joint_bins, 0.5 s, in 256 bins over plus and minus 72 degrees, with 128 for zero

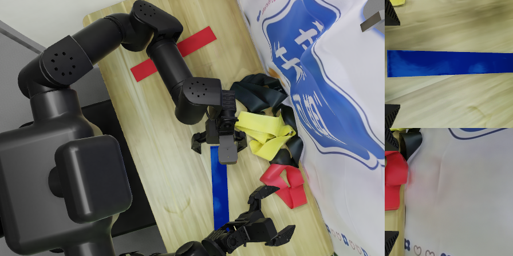R joints 3 -12 -10 -146 -32 81 -11, 484 -236 139, 82 10 -56, 12 -99 0, 108. L joints -48 29 -66 -120 -15 66 -79, 337 -38 56, -9 -39 -92, -97 22 0, 106. Camera 273 5 1314, 0 4 -100, 96 -26 -1

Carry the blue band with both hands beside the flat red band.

128 128 128 128 128 128 128 255 130 123 125 135 127 126 133 154
